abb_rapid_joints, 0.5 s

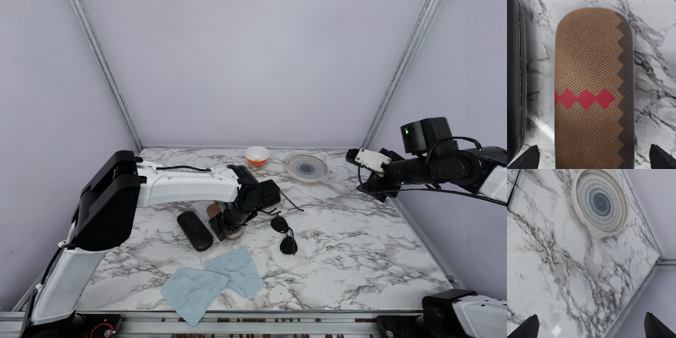R joints 12 65 55 -36 0 -50, 320 -332 201, 68 14 -72, 67 -52 53, 83. L joints -60 132 105 -69 -23 -102, 269 68 37, 31 27 -91, 66 -75 0, 89. Camera -94 0 571, 77 -1 -64, 0 -100 1
T_ROB_R: MoveAbsJ [12.3,64.9,54.7,-36.3,0.0,-50.1], vmax, fine, tool0;
T_ROB_R: g_MoveTo 82.8;
T_ROB_L: MoveAbsJ [-59.5,131.6,104.9,-68.6,-22.6,-102.2], vmax, fine, tool0;
T_ROB_L: g_MoveTo 88.6;

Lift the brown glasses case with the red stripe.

T_ROB_R: g_MoveTo 82.4;
T_ROB_L: MoveAbsJ [-59.4,131.5,104.6,-68.4,-22.8,-101.8], vmax, fine, tool0;
T_ROB_L: g_MoveTo 82.2;
